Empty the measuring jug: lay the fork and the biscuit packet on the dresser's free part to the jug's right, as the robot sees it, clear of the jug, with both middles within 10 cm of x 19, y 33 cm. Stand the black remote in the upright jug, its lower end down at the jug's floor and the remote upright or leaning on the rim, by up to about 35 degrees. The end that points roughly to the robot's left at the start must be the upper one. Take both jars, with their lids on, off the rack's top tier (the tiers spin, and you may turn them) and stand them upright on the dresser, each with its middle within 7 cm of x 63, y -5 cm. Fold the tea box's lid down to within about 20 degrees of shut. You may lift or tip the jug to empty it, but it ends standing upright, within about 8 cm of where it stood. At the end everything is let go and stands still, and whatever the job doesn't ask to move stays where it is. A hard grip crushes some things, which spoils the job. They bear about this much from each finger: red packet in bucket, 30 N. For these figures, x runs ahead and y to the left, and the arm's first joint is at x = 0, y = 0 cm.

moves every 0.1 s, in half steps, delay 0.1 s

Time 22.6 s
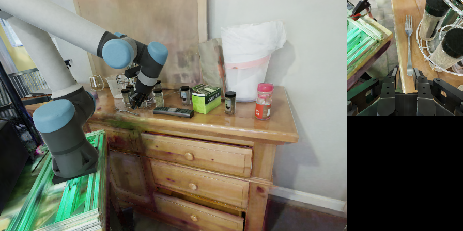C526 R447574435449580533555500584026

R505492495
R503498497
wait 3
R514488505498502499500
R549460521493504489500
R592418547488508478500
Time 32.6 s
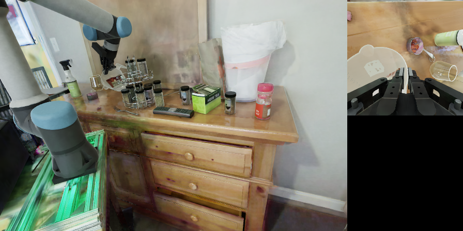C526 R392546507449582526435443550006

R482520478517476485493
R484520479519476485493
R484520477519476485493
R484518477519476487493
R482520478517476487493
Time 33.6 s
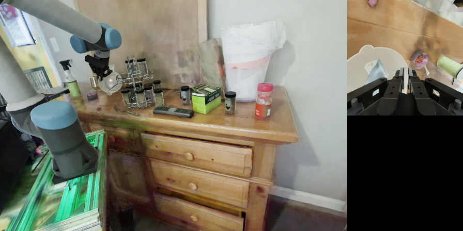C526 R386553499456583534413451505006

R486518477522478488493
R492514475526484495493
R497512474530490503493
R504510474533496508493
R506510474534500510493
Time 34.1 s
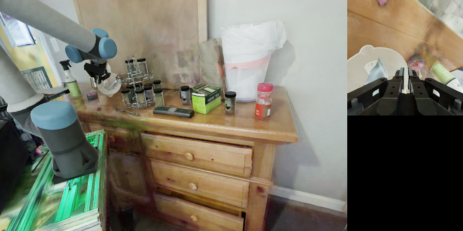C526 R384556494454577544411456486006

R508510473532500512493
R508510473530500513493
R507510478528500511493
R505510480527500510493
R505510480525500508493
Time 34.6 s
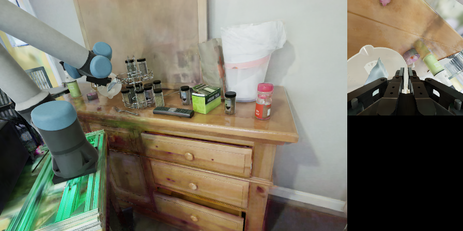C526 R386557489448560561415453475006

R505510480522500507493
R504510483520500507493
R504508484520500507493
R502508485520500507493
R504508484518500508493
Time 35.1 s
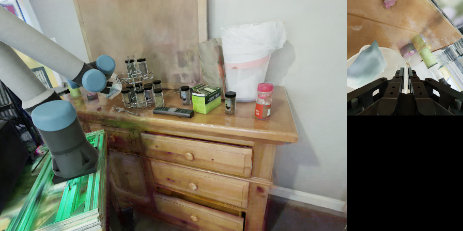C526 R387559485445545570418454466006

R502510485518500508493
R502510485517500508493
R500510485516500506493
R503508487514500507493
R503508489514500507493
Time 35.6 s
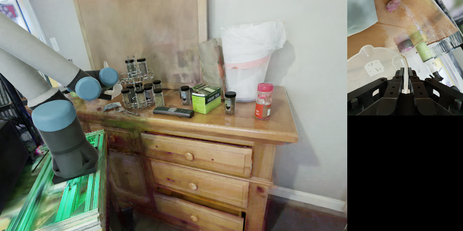C526 R389560482443531576421455459006

R501508489514500507493
R501508489514500505493
R501506489514502505493
R500504494507502502493
hold
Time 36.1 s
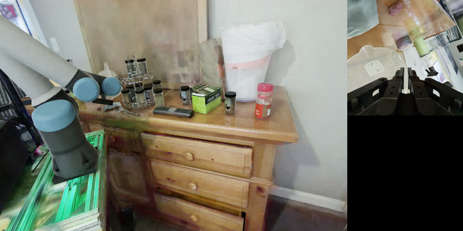C526 R389561480443521579422457455006

R495498505
R493496512
R490490519
R488486519
R489482515
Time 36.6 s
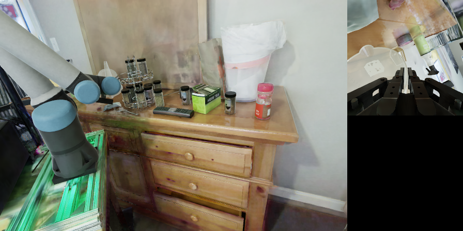C526 R389559483443522579421457455006

R490480511
R493478506
R493474506
R495474505
R496474507
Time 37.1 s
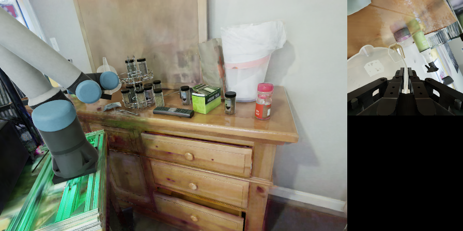C526 R388555484443522579422457456006

R497484505
R496492501
hold
hold
hold
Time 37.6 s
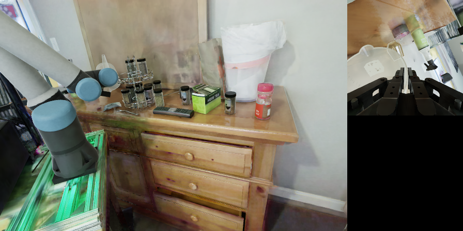C526 R387552485443522579422457456006

hold
R501496506493502506493
R505490513486506512493
R509484518479510516493
R509484518479512516493
R509484520477512516493
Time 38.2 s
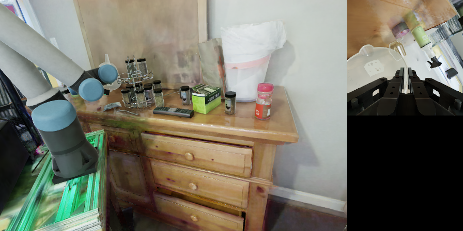C526 R388550487445525580423448463006

R509484520477512516493
R510484522475512517493
R509484520475512517493
R510486522476512519493
R512488522476514519493
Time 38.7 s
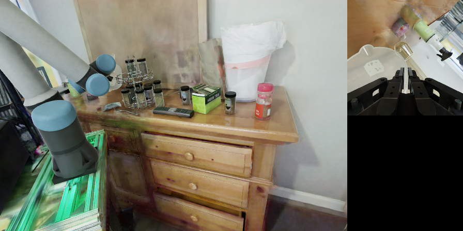C526 R390546492449532579429432481006

R512490524474514519493
R512490524471514518493
R510492524472514520493
R510492524472514520493
R510494524472514520493
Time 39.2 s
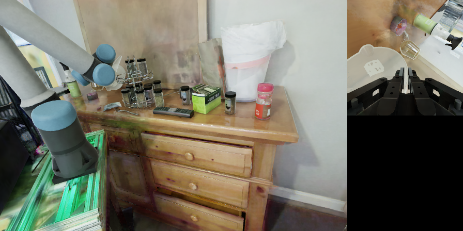C526 R393544497452541577439421504006

R513492526472514520493
R512492524472514520493
R512490524472514520493
R510488522472514520493
R510488522474514519493
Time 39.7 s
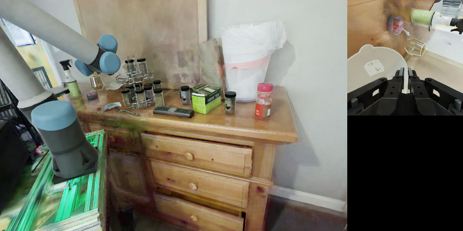C526 R396542503453550572454416528006

R510488522474514519493
R510488522473514517493
R510488522473514517493
R510488522473514517493
R512490524474514519493
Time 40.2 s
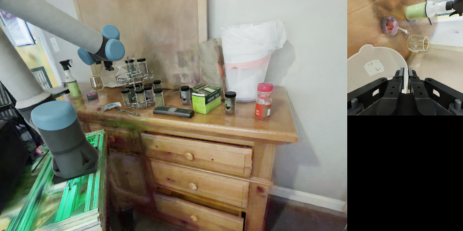C526 R398539508453558567470418550006

R512490524472514520493
R512492524472514520493
R510492524472514520493
R510494524472514520493
R510496524471514522493
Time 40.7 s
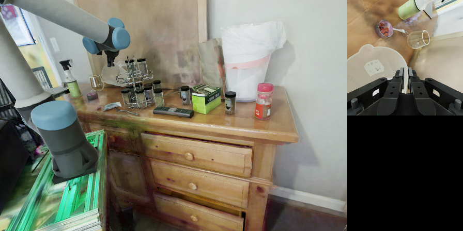C526 R401536514450564558491429570006

R510500524471514522493
R510502524471516522493
R510506524470516520493
R510508524470516520493
R510512524472514520493
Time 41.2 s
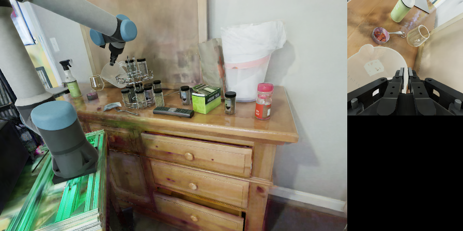C526 R403536519446567550509445583006

R510512524472514520493
R510514522474512519493
R510516522473512517493
R509520520475512517493
R509520520475512517493
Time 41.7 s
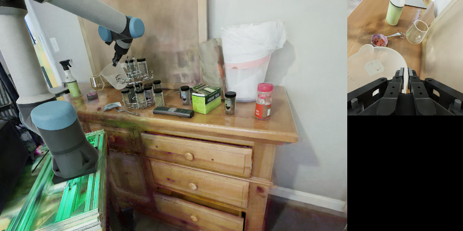C526 R406539524440569541527468591006

R509520518477512516493
R507520519477510516493
R506522517479510514493
R506524517481510513493
R506524515483510513493
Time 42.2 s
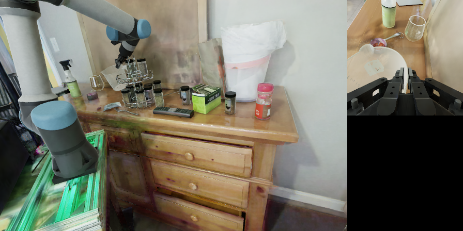C526 R408544528435568535537488592006

R506524515481510513493
R506524515481508513493
R506524515481508513493
R506526515483508513493
R505526513485508512493
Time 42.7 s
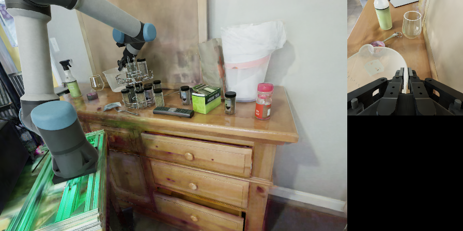C526 R409549532431565531544505590006

R503526512488506509493
R502528508489506507493
R503528505493504504493
R502530501
R500530500
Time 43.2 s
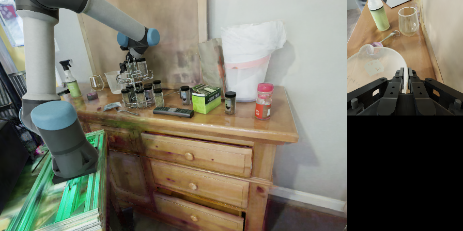C526 R410554533429564529547513587006

R500530500
R500524500
R500520498
R500518498
R500518498
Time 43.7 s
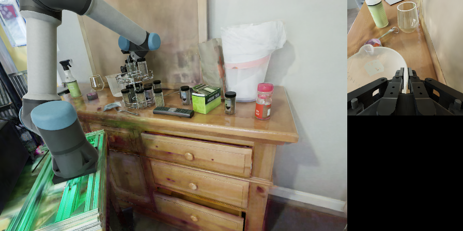C526 R410559534429564529547513587006

R500512498
R500508498
R500504498500500502529
R500504498500500502529
R500504498500500500529
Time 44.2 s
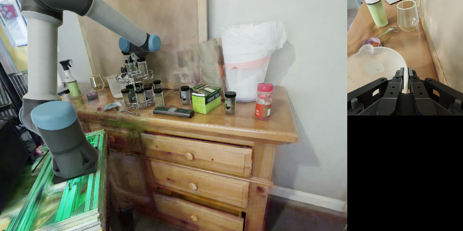C526 R410560534429564529547513587017

R500504498498500500519
R503496497498500500507
R507488494
R513480495
R515476494
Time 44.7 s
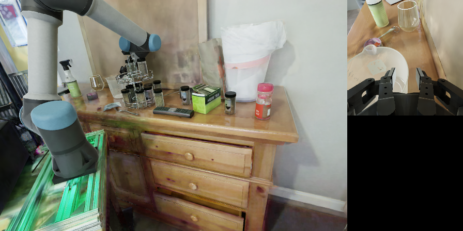C526 R410559533428564528547514587036

R516472496
R516472496
R514470498
R514470498
R512470497
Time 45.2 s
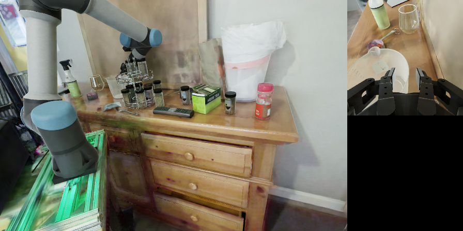C526 R413555532428563528547514587036

R514470497
R510478498
R506486500
R502494501
R502496501
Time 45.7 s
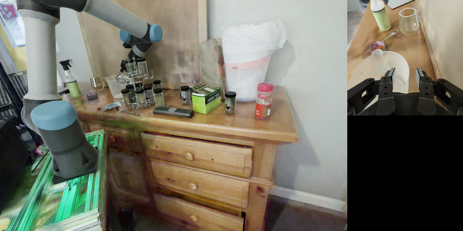C526 R414551531428564528547514587036

R502496501
R502496501
R502496500
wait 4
R511490495504496493500
R535462483512482474500
R565422463518466450500
R589388444522454432500
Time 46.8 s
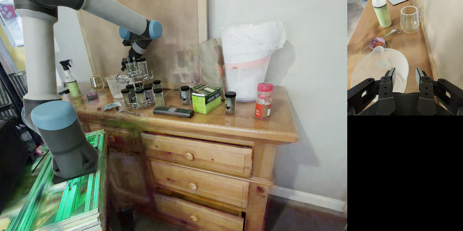C526 R420545529435572526539502592036

R596372430519450429500
R587378430513454439500
R559412448508468459500
R527458475503486481500
R505490495
